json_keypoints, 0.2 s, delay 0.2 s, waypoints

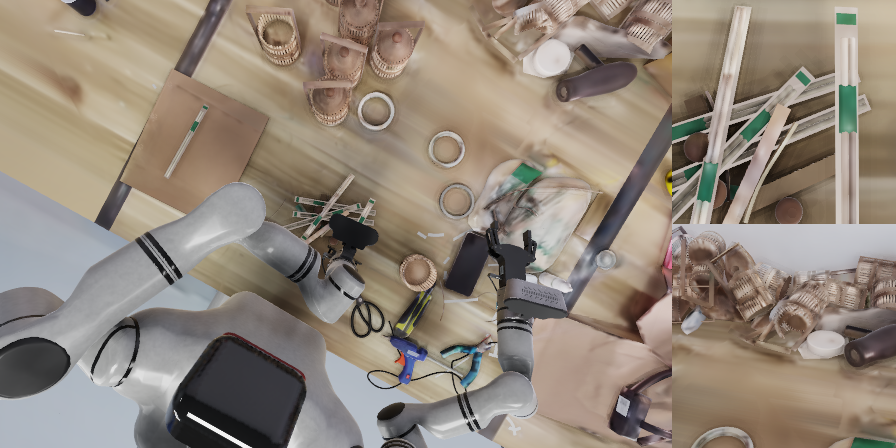R 429 -332 197, 79 20 -58, 25 -97 1, 66. L 193 -58 70, 3 -1 -100, 4 -100 1, 9. Camera 295 20 961, -5 -3 -100, 50 -86 0
{"right": {"points": [334.1, -355.6, 266.7, 418.3, -290.3, 196.9, 439.6, -373.2, 197.6]}, "left": {"points": [188.5, -57.5, 190.0, 193.2, -73.0, 70.2, 192.2, -43.7, 69.9]}}

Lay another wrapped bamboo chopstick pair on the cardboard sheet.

{"left": {"points": [189.4, -62.2, 190.1, 192.9, -73.6, 70.2, 192.9, -53.6, 70.0]}}
